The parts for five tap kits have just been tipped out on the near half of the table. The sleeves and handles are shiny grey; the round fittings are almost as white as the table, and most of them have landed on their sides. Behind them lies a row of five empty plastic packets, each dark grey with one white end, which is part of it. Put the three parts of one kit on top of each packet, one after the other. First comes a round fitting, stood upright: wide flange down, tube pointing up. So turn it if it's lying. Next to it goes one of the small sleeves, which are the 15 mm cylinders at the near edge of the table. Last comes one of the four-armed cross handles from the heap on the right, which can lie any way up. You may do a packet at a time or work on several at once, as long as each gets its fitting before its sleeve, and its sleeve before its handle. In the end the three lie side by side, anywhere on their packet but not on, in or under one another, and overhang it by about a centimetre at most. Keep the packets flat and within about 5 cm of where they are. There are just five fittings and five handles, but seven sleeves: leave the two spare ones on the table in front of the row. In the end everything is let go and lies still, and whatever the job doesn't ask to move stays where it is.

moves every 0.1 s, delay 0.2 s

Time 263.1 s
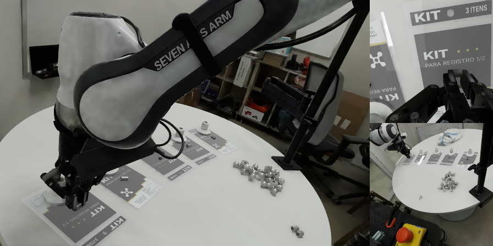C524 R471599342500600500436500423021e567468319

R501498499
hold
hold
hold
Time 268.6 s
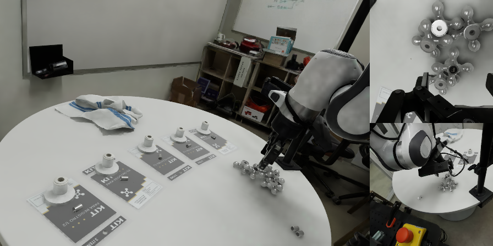C524 R579589405492598516465512407077e613431352

R497519507
R498516507
R498515508
R499515508
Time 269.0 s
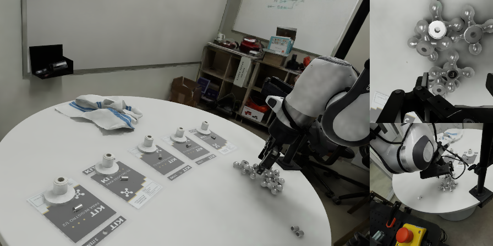C524 R578593405491598515465511407077e612435354

R499515508
R499515507
R499513507
R500512506
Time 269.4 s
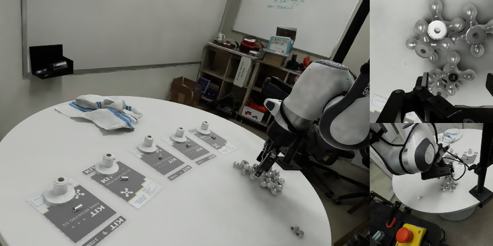C524 R578595405491598515465511407077e611437355

R500511506
R500510506
R500509506
R500508507
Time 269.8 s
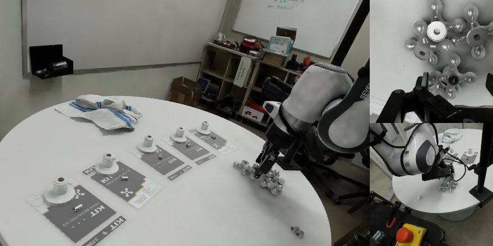C524 R578596405491598515466511407077e610438355

R500507507
R500507506
R499506505
R499505503
